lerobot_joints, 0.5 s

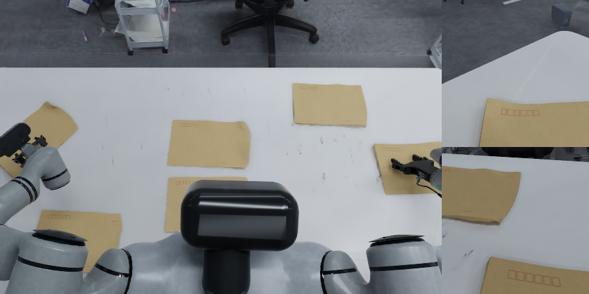R joints 9 81 -76 -27 -76 -56 90, 373 -540 17, 69 14 -71, 20 -98 0, 64. L joints -16 -73 135 80 -5 -59 -110, 385 575 51, 48 61 -63, 79 -62 -1, 64. Camera -49 7 944, 45 1 -89, 1 -100 0
{"right_j1.pos": 8.7, "right_j2.pos": 81.4, "right_j3.pos": -75.8, "right_j4.pos": -26.8, "right_j5.pos": -75.8, "right_j6.pos": -56.3, "right_j7.pos": 89.6, "right_grip.pos": 100, "left_j1.pos": -16.5, "left_j2.pos": -73.1, "left_j3.pos": 134.5, "left_j4.pos": 80.1, "left_j5.pos": -4.9, "left_j6.pos": -59.1, "left_j7.pos": -109.5, "left_grip.pos": 100}

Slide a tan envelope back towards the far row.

{"right_j1.pos": 8.6, "right_j2.pos": 81.3, "right_j3.pos": -76.2, "right_j4.pos": -27.0, "right_j5.pos": -76.2, "right_j6.pos": -56.3, "right_j7.pos": 90.1, "right_grip.pos": 100, "left_j1.pos": -23.3, "left_j2.pos": -78.5, "left_j3.pos": 132.7, "left_j4.pos": 63.9, "left_j5.pos": -9.9, "left_j6.pos": -57.4, "left_j7.pos": -108.2, "left_grip.pos": 100}
